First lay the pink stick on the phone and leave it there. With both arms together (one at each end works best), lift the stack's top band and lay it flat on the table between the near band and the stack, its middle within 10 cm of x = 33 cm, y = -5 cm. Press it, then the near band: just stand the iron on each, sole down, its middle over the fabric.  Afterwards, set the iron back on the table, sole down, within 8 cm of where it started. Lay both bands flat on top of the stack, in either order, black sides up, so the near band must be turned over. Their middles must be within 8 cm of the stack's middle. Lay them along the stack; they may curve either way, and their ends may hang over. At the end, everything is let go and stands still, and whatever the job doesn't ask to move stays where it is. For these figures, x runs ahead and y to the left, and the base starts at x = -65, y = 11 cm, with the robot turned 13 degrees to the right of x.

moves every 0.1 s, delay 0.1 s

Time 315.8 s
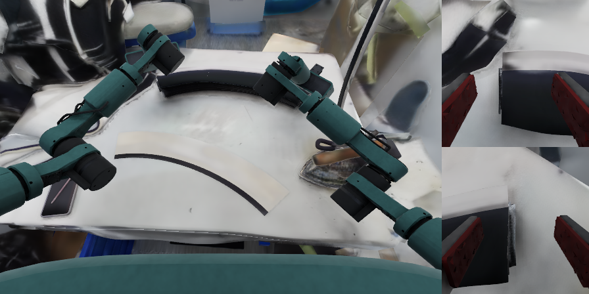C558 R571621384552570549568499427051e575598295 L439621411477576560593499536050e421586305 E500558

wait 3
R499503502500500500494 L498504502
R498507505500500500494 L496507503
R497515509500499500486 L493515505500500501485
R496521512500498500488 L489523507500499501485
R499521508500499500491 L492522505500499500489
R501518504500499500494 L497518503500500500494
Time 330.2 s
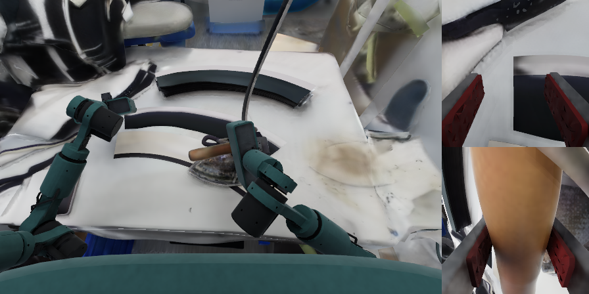C558 R504623330479572566522569431033e564622255 L406635375481575563596500528040e396623273 E500558

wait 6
R501494499
R503488499
R512481499
R520474499
R540480497501501500490
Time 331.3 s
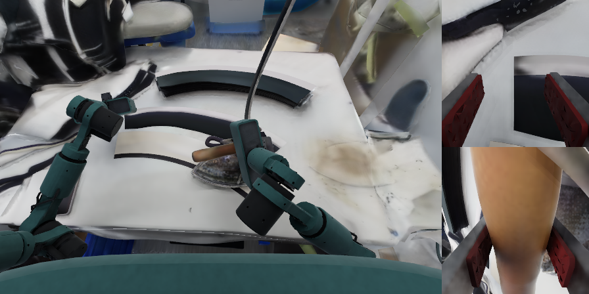C558 R508620329480574564523567429033e565622256 L406635375481575563596500528040e396623273 E500558

R557490493501502500490
R564495493500503500490
R565496494500503501490
R564496496501502501490
R565497498
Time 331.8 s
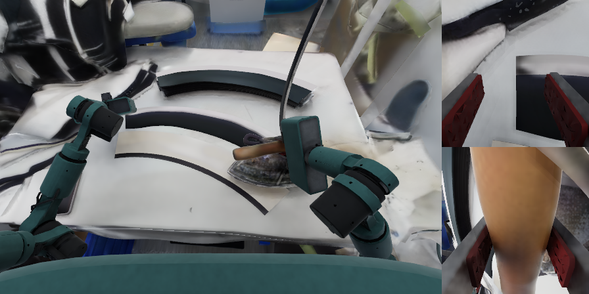C558 R538616326482574565521567429033e578626255 L406635375481575563596500528040e396623273 E500558

R565498501501502500490
R565499503
R565499505
R565499507
R559502507
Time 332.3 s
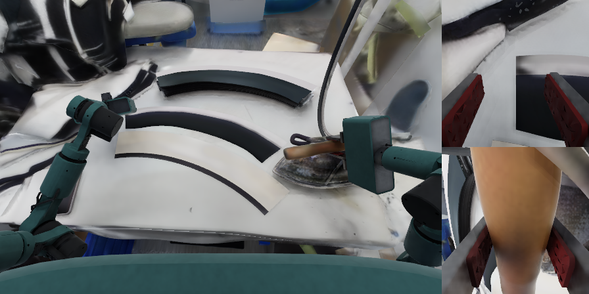C558 R572616326483574565520567428033e597630252 L406635375481575563596500528040e396623273 E500558

R554504507
R534511504
R514517502
R504515500
R500510500
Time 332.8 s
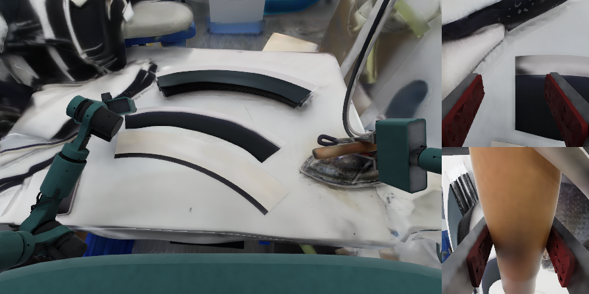C558 R590623328483574565519567428033e609631243 L406635375481575563596500528040e396623273 E500558

R500505501
R500503500
hold
hold
hold
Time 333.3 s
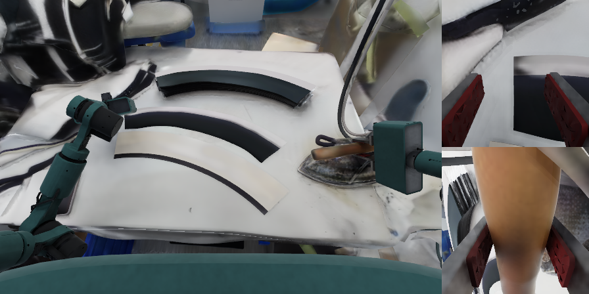C558 R590623329483573566519569430033e608632240 L406635375481575563596500528040e396623273 E500558

hold
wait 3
R500500500500501500517
R500500500500501500517
R501500500500500500513
hold
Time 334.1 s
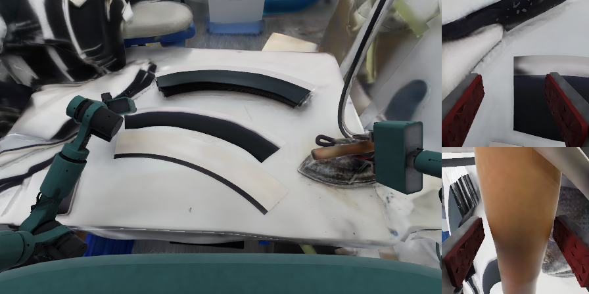C558 R591623329483573567519569430049e608632240 L406635375481575563596500528040e396623273 E500558

hold
hold
R498496497
R496493493
R493486487
R490481481
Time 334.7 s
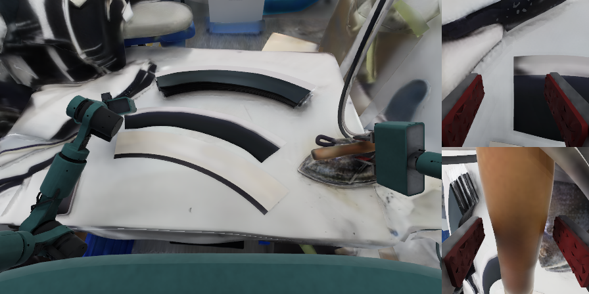C558 R590622327483573566518568429049e607631241 L406635375481575563596500528040e396623273 E500558

R471481487 L500499500
R453483494
R445488501499499496500
R444493505498499491500 L501499500
R446501510495498482500 L501499500501499500506
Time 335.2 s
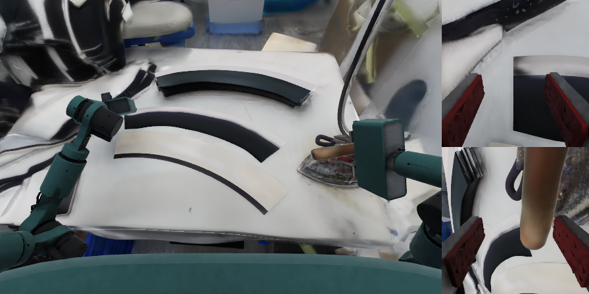C558 R569614323486575565521566428049e595628255 L406635375481575563596500528040e396623273 E500558

R450508515493497474500 L500499500501499500506
R456513517492497472500
R461517516492498472500
R470523516492498471500
R476528516491498471500
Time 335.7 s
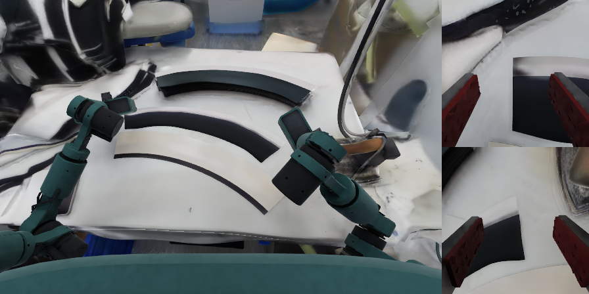C558 R546621331522581554550538422049e575617272 L406635375481575563596500529046e396623273 E500558

R481530515491498473500
R483529514492497474500
R489521510495498481500
R492512506497499489500
R496505503498500495500
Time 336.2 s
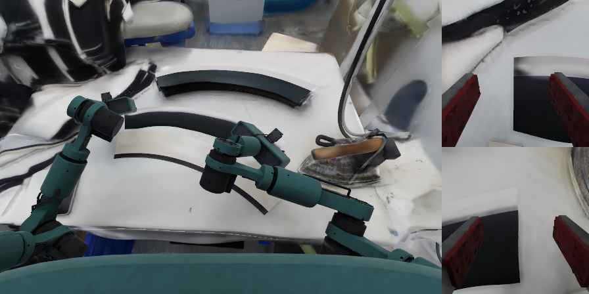C558 R537636337555571544562501421049e562608277 L406635375481575563596500529046e396623273 E500558

hold
hold
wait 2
R500504501500500500495 L500503502
R500508501500500500495 L501506503
R501515501500500500486 L501515505499500500489
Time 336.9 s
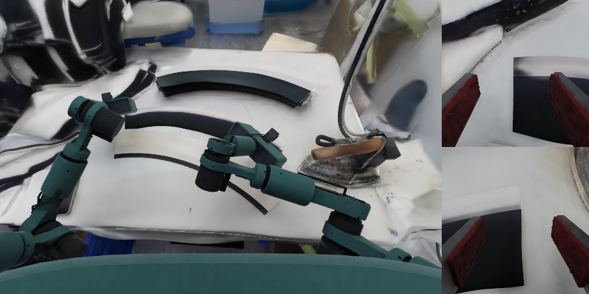C558 R537637338556570544562500421046e560607277 L406636375481575563596500529046e396623273 E500558

R502522502500500500488 L500523507499501500489
R503521502500501500492 L499521505500501500491
R503516502500500500495 L499517503500500500494
R502509501 L499510502
R501505500 L500504500
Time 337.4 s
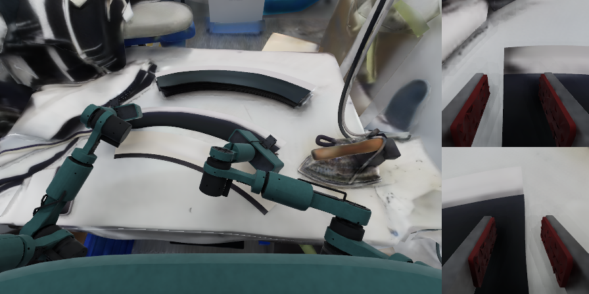C558 R537646339555571544562500422031e561609275 L407646378482576563596500528033e396624271 E500558

R500502500500501500468 L500501500500500500468
R500500500500501500468 L500500500500500500468
R500499500500500500483 L500499500500500500483
R500499500500500500491 L500500500500500500493
R500500500500500500491 L500500500500500500493
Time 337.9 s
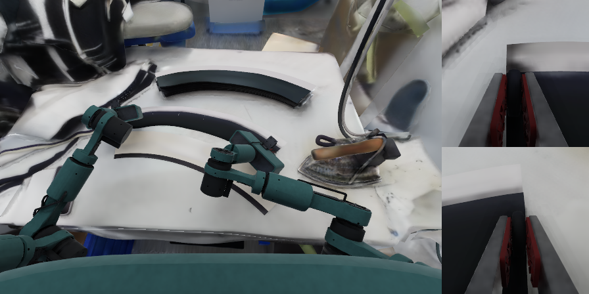C558 R538647339556570544561500421008e562610275 L407646378482576563596500528008e396624270 E500558

R500500500500500500491 L500499500500500500493
hold
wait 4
R500490500 L499490500
R501480500 L499480500
R501460500 L499460501
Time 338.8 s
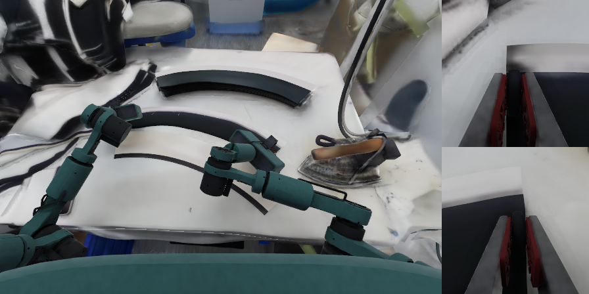C558 R538644339556571543562500421008e561609276 L407644377482576562596500528008e396623272 E500558

R501445500 L498445501
R503442503 L501440505
R505445506 L505442508
R518465528501498500491 L516463521501498500493
R530484548501497500491 L526482533501497500493
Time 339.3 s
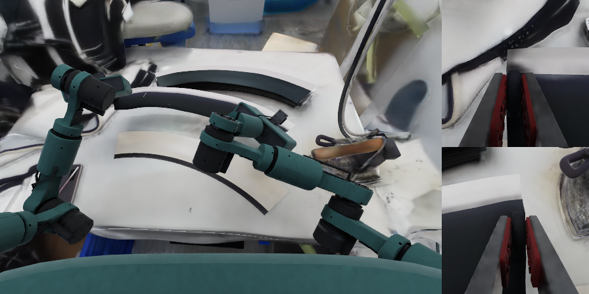C558 R539618342555571545563500422008e561601284 L408619380481576562596500528008e400614285 E500558

R538496559500497500491 L533495541500497500493
R541500562500497500491e526492518 L536498546501496500493
R543502564501497500491e524492515 L537499546501496500493
R542503564501497500491 L538499546500496500493
R537509554500498500491 L532506539
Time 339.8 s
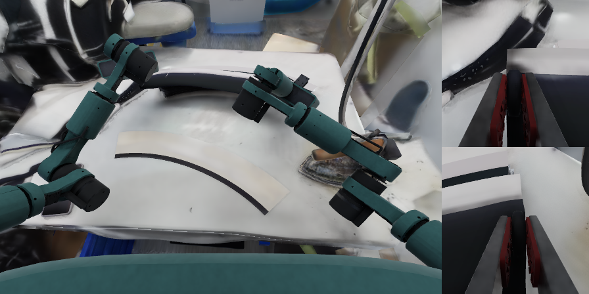C558 R559620373552571548568500427008e573598294 L425621402477576561594500535008e413600298 E500558

R530516544500498500491 L527512532501498500493
R517523525 L516520518
R507526510 L507523507
R501519502e494509493 L503519502
R499510500e493507494 L501510500
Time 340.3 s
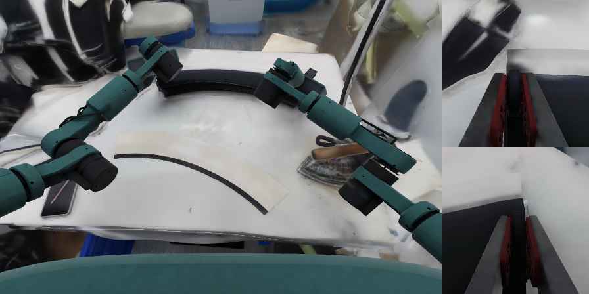C558 R570630389551571549570500428008e578595298 L435630414476576561593499537008e421587304 E500558

R499504500 L500503500
hold
hold
hold
R500500500500500500514 L500500500500500500515
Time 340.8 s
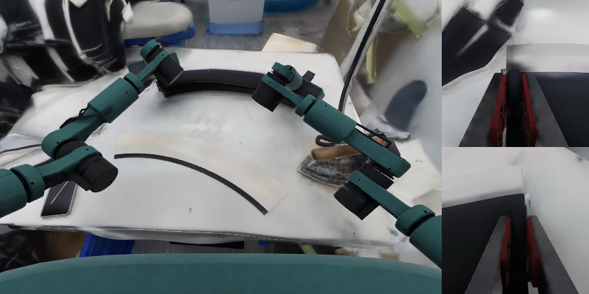C558 R569631388551571549570500428008e576597296 L435631413476576560593500538008e421588304 E500558

R500500500500500500513 L500500500500500500515
R500500500500500500507 L500500500500500500508
hold
hold
hold
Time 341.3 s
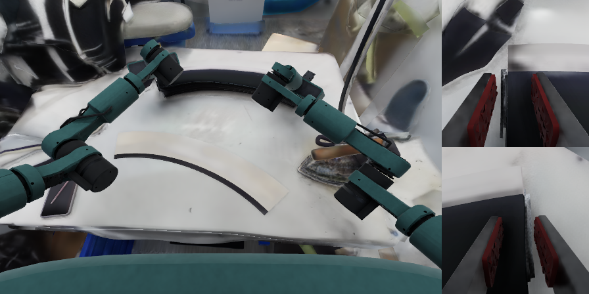C558 R569631388551571549570500428021e576597296 L435631413476576560593500538022e421588304 E500558

R499497500 L501495500
R499493499 L501489499
R497485495 L499484493498504501500
R496479493500501501500 L497481488497508502500
R489487475500511506506 L493490478493518505507
R482497457500521510506 L488501470489526507507
R477501451500523511508e473505488 L486506467489527506508
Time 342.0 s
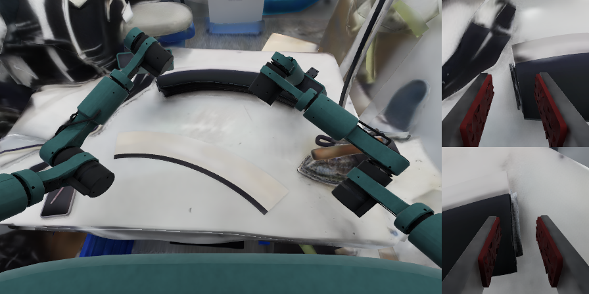C558 R566625381552574543560504420025e574596296 L434623407483579559598508517028e416593302 E500558

R478502450500522512506e474507486 L487505467489527506506
R478503452499522512508 L487506468489527507507
R480504455499523512506 L488506470489527507505
R481506458500523512505 L489507472489527507500
R482507461500523511500 L489507473489527507500
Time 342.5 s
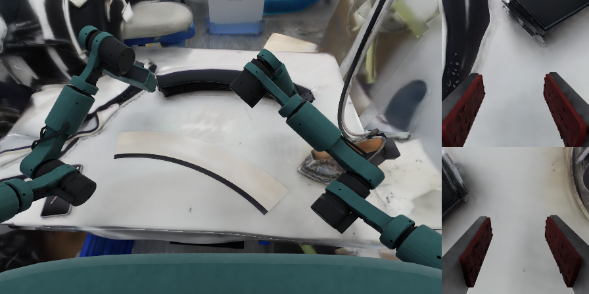C558 R555626355549585521518513403038e562598290 L427626390500589546591519463039e402600299 E500558

R484508465499523512500 L489509474489528507505
R485509468499523512500 L490511476489528507505
R486510470499523512500 L491511477489527507500
R485510471500523512500 L491511477489527507500
R486510472500523512506 L491512477489527507500
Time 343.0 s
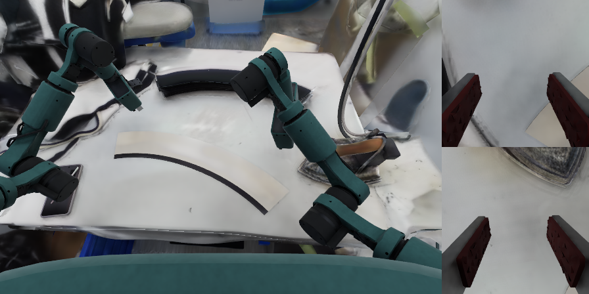C558 R547631338534594502471512405040e556602283 L423632376506597524556517419044e392598300 E500558

R486510472499523512507 L491512477489528508500
R488510474499522511505 L491511478490527507506
R488509475500520511500 L491510479490526507506
R491507482500514508500 L493507485492518505500
R495504489499508504500 L496504491495511503500
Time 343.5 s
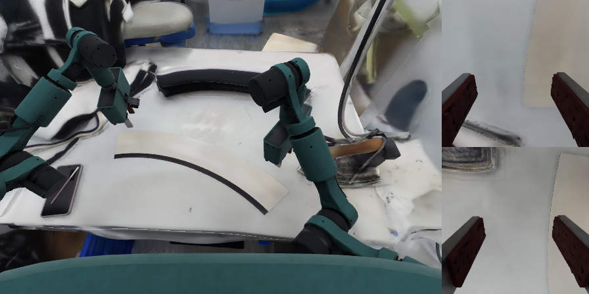C558 R541636324512599492435502424048e551607274 L418638365499600504508504400050e387595302 E500558

R498502495500504502500 L498502496498505501500
hold
hold
hold
hold
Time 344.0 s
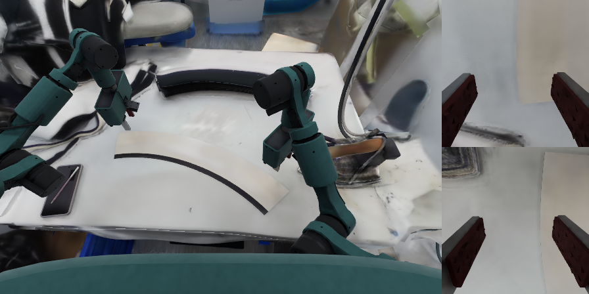C558 R540637322509599491431500428048e550609271 L418639363498600501501501400050e387594302 E500558

R498501497e503503500
R494504487e511509497
R490508478e516515494
R492508479e514512494
R497505490e506506497
R501502498
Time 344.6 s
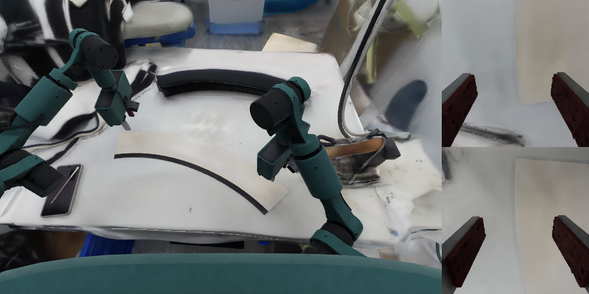C558 R536639315509599492430500428048e555613269 L418639363498600501501501400050e387594302 E500558

hold
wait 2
R499504500 L500504499
R500508500499499500500 L500508498
R500516500499498499485 L499517496500498501485
R500523500500498499485 L499523495500497501485
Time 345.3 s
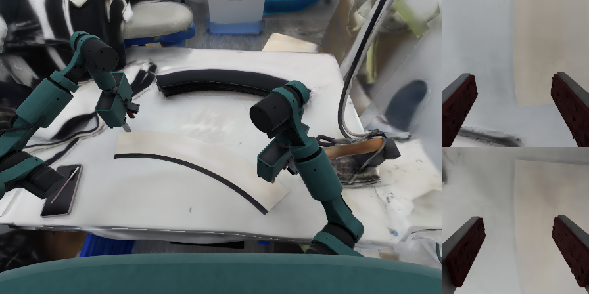C558 R536642315509599491431500428044e556614269 L418641362497600500502500400046e387595302 E500558

R500521499500499500490 L500522496500499500490
R501517499499500500495 L500518499500500500494
R500510500 L500511500
R500504500 L500505499
R500501500501500500468 L500502500500500500468
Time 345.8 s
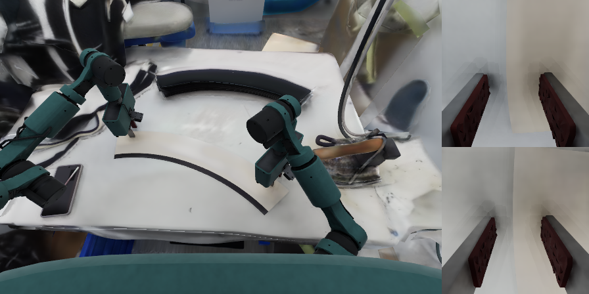C558 R536650315509599490432499427031e558617266 L417650361497600500504501400033e386599299 E500558

R500501500500500500468 L500501500500500500468
R500501500500500500483 L500500500500500500483
R500500500500500500492 L500500500500500500493
R500500500500500500492 L500500500500500500493
R500500500500500500492 L500500500500500500493
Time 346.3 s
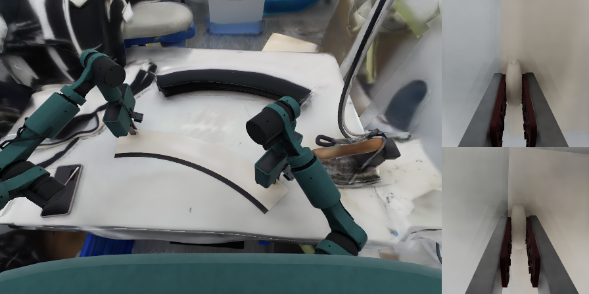C558 R536650314510599491432500427008e558617266 L417650361497600501504501400008e386599299 E500558

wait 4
R501488500503500500492 L499488500501500498493
R501477500506500499492 L499477500502500497493
R501471501509500499492 L499471501503500495493
R501469501511499500492 L499469501503500493493
R502465503515498500492 L499465501505501490493
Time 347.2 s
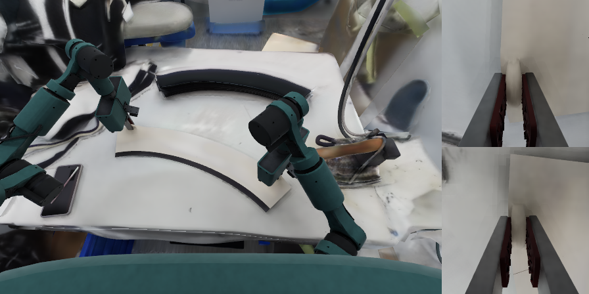C558 R537641315510599501432508427008e557617266 L418641361503600504504504400008e384598299 E500558

R502462505518497499492 L500461502507503487493
R503463507521494500492 L500462503508505486493
R505464509522492501492 L500464503508507485493
R506471512521489501492 L501470504509510486493
R506477514521486500492 L501475504510513487493
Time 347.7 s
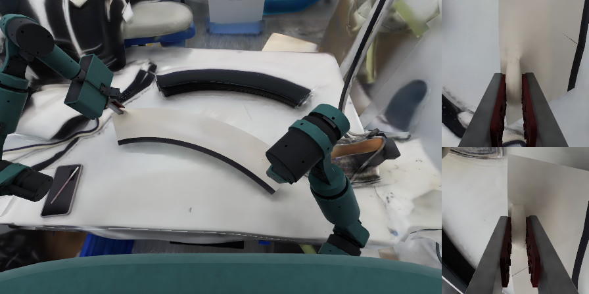C558 R538621319507593537440534427008e561618266 L418622362528595515496517402008e377597297 E500558

R507483515517483499492 L501481505509516491493
R507486516514481497492e528509502 L502486506508518495493
R508491518511480494492e528506506 L504490508509517500493
R508495520508481491492 L504492510510516504493
R510497524506483488492 L505495512512513507493
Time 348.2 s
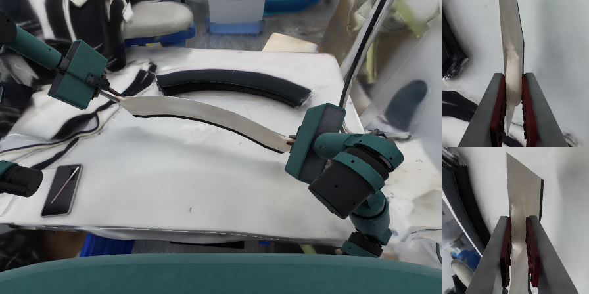C558 R542614328495579561469557424008e575622269 L419613366542588520469535412008e373595297 E500558

R511497527504485487492 L506497514513510509493
R513498532502488486492 L509499518514506509493
R515499537502491485492 L511499522515503508493
R517500542502494487492 L513500527515500507493
R518500544502496489492 L514500531514498506493
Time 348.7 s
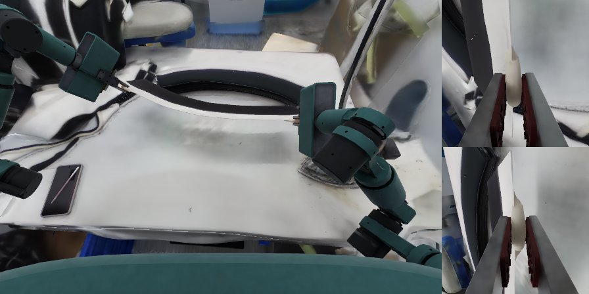C558 R548613344499576565504565424008e588617279 L423612376532587538451549428008e374594298 E500558

R520500548502498492492 L516501535512498503493
R521500551502498494492 L518502538510498501493
R522501550501498496492 L519502540508498500493
R522502548500499497492 L520502541507498499493
R521503546 L519502540506499498493
